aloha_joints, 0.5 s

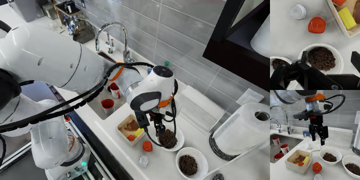R joints -19 -13 -8 -150 -14 135 11, 354 -207 345, -10 -11 -99, 47 87 -15, 82. Camera 76 -370 1047, 41 45 -79, 74 -68 0
[-0.324, -0.219, -0.148, -2.623, -0.240, 2.364, 0.187, 0.93]

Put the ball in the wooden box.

[-0.347, -0.042, -0.202, -2.601, -0.138, 2.415, 0.121, 0.93]
